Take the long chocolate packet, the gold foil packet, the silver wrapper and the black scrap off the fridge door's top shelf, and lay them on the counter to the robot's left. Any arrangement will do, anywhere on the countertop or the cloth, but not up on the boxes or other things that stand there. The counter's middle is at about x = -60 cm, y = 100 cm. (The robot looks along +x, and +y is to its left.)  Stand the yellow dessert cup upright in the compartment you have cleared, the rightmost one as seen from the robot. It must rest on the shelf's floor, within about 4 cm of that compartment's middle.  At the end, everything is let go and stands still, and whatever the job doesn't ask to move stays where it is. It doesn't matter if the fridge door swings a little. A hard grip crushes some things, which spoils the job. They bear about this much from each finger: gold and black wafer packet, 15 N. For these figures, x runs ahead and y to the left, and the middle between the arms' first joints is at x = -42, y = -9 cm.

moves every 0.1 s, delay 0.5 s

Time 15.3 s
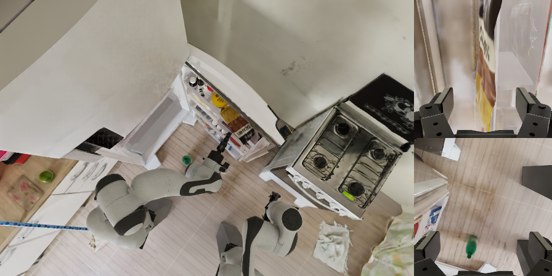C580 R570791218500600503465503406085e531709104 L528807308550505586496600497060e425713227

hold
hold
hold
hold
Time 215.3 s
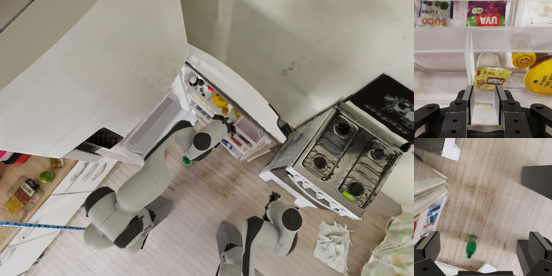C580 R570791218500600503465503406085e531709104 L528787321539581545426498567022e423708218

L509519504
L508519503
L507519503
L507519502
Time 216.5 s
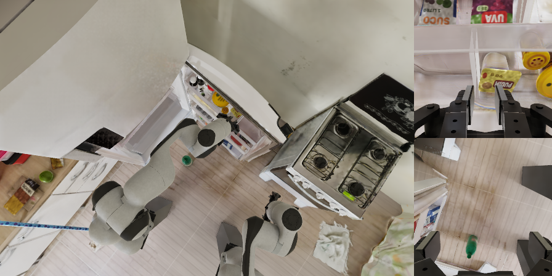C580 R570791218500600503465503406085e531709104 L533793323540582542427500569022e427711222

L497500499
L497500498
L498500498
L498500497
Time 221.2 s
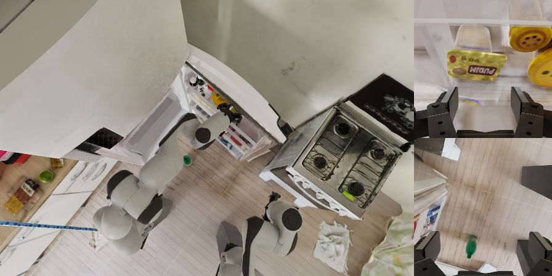C580 R570791218500600503465503406085e531709104 L537799340549567556425500566060e436721232

L496501496
L497500497
L498500498
hold
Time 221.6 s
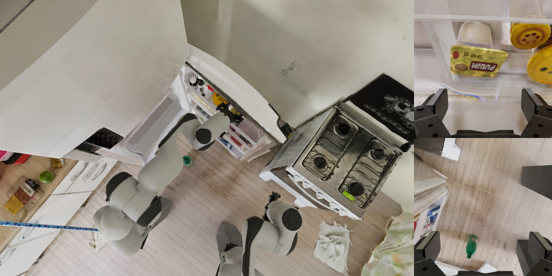C580 R570791218500600503465503406085e531709104 L536799340547568556424500565070e435719231

hold
hold
hold
hold
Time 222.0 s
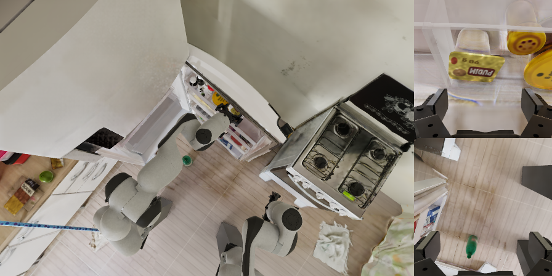C580 R570791218500600503465503406085e531709104 L535799339546569555423500564070e435719230

hold
hold
hold
hold
hold
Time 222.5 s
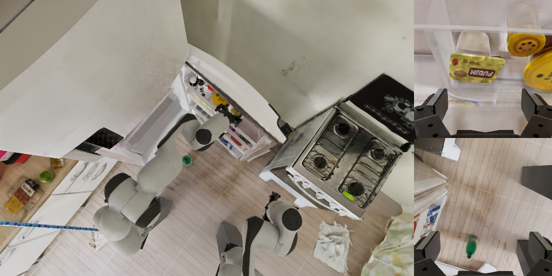C580 R570791218500600503465503406085e531709104 L535799338546570555423500564070e435719230

hold
L501500501500500500460
L501500501500500500460
L501500501500500500460
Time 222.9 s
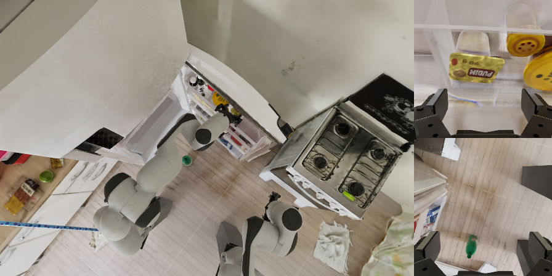C580 R570791218500600503465503406085e531709104 L535799338546570555423500564070e435719230

L501500501500500500465
L501500501500500500474
L501500501500500500483
L501500501500500500492
hold
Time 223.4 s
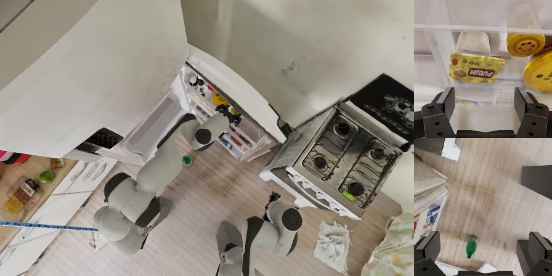C580 R570791218500600503465503406085e531709104 L535799338546570555423500564048e434719230

hold
hold
hold
hold
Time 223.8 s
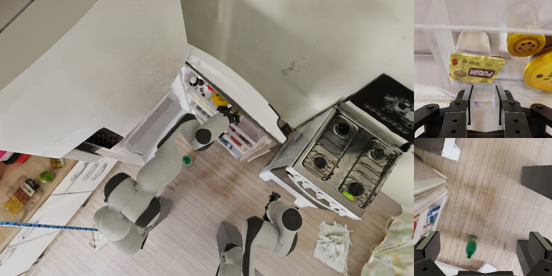C580 R570791218500600503465503406085e531709104 L535799338546570555423500564022e435719230

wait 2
L502501501
L504502502
L514512502501503500500
L525522503502506499500
L523522503502506499500
L517517505502504499500
L510508507502502498500
L505501506503501498500
L504500505503501498500
L503503503503501498500
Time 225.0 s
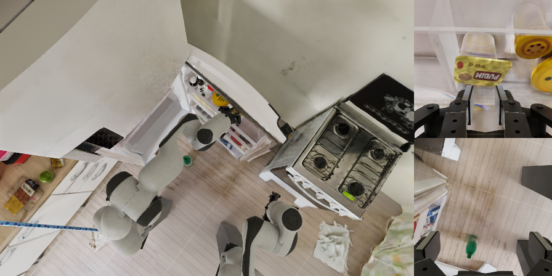C580 R570791218500600503465503406085e531709104 L539803338547570553425500566022e436721232

L503506503503501498500
L502507503502501498500
L501507502
L501507502
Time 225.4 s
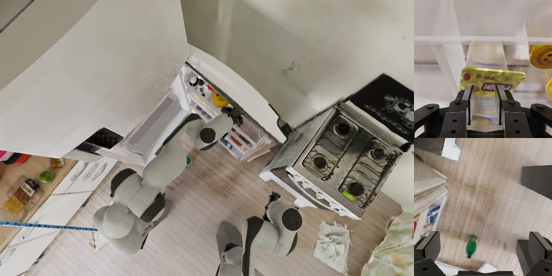C580 R570791218500600503465503406085e531709104 L541805339548570553426500567022e438723234

L500507502
L500507502
L496507503
L493507504
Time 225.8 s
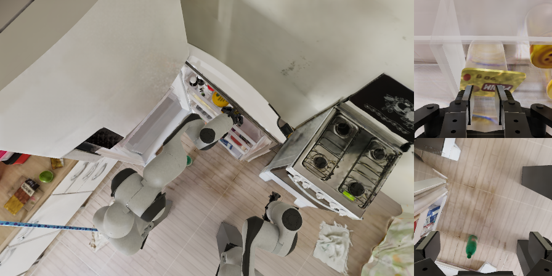C580 R570791218500600503465503406085e531709104 L541806339548570553426500567022e438723235

L489507505
L486507504
L487507502
L490507499
L493507496
L495507494
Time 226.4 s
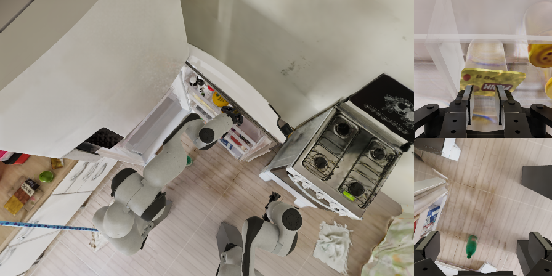C580 R570791218500600503465503406085e531709104 L540806340549569554426500567022e438724235

L495503494
L495500494
L495496493
L494492493
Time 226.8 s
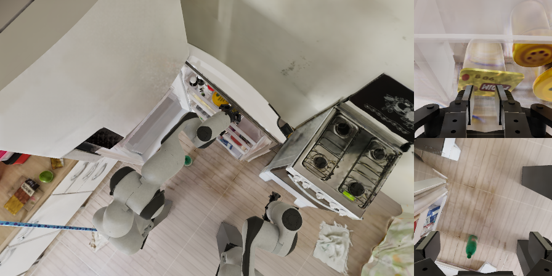C580 R570791218500600503465503406085e531709104 L538806342549568554426500567022e437724236

L493487492500499502540
L492483491499498502540
L490478490499496502540
L489475489498494503536
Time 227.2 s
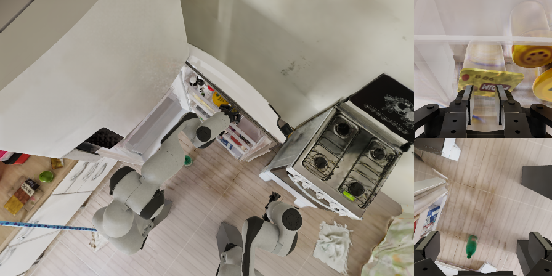C580 R570791218500600503465503406085e531709104 L538806342550568554426500568022e436724236

L491479489498495502527
L493483490498496502519
L494488492498496501510
L493492494498496501500
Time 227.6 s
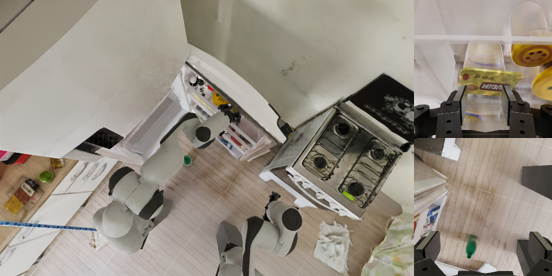C580 R570791218500600503465503406085e531709104 L537804341550568554426500568043e436723235

L494493495499497501500
L495492495499497501500
L496492495
L497493496
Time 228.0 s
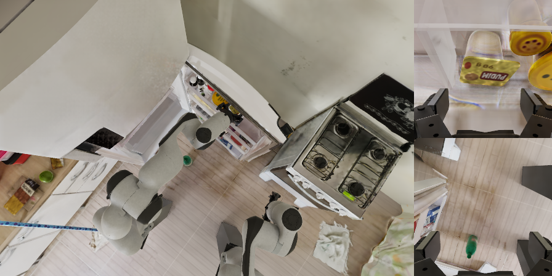C580 R570791218500600503465503406085e531709104 L537801340548569555425499566070e435721233

L498496497
hold
L500502500
L501503501
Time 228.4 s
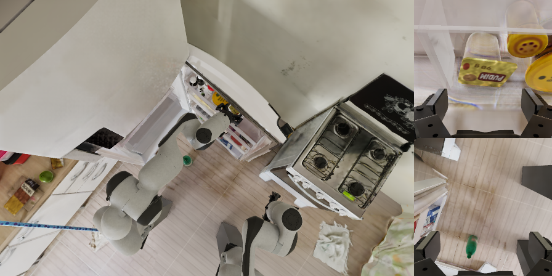C580 R570791218500600503465503406085e531709104 L535800339546569555423499564070e435720231

L502502501
L502501502
L502500502
L502500502
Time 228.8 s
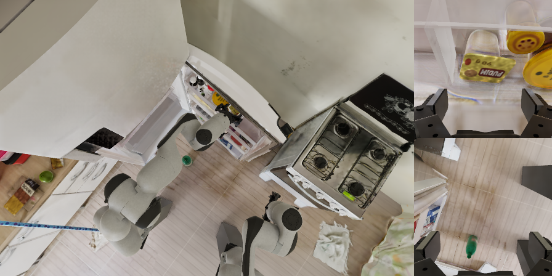C580 R570791218500600503465503406085e531709104 L535798338545570556423499564070e435718230

L502500502
L502500502
L502500502
L505506505501502499500
L508512509501504498500
L511517512502506498500
L514519516503507497500
L514518518503507497500
L514516518503506497500
L513511516503504497500
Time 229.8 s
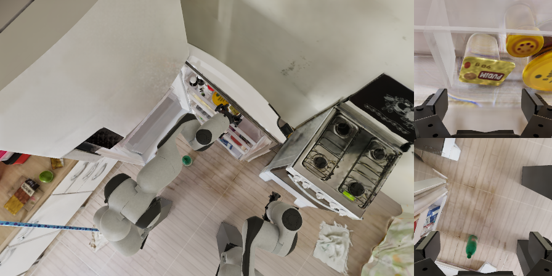C580 R570791218500600503465503406085e531709104 L535800338545570555423499564070e435719231

L511508514503503497500
L511508512503503497500
L511509512502502498500
L510506511502502498500
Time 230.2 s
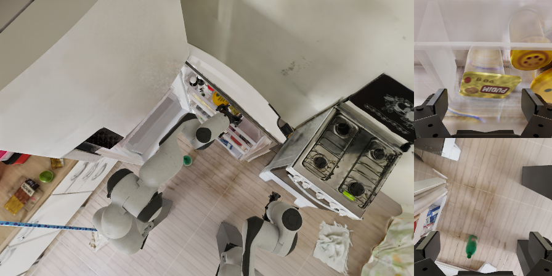C580 R570791218500600503465503406085e531709104 L537806340548570553426500568070e436722235

L508502510502502498500
L507499508502502498460
L506498506502502498460
L505498506502502498460
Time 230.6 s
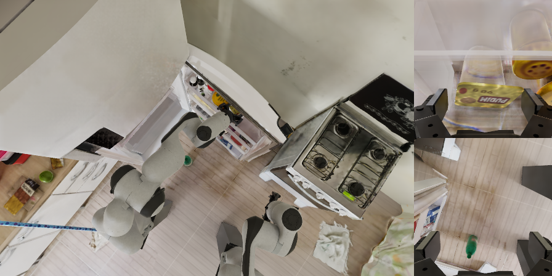C580 R570791218500600503465503406085e531709104 L538810342549569553427500569070e437726238

L504498506502502498460
L503498506502501498460
L502498505502501499460
L502498503501500499460
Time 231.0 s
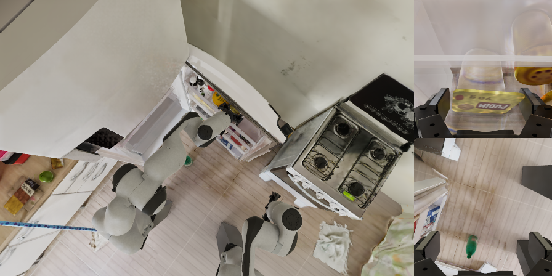C580 R570791218500600503465503406085e531709104 L539811343550569553427500569061e438727240

L502498501
L501498500
hold
hold
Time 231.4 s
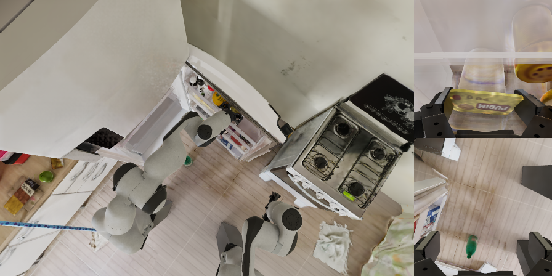C580 R570791218500600503465503406085e531709104 L540811344551568553428499570059e438728240

L499494497
L498488495
L496480492
L494473490
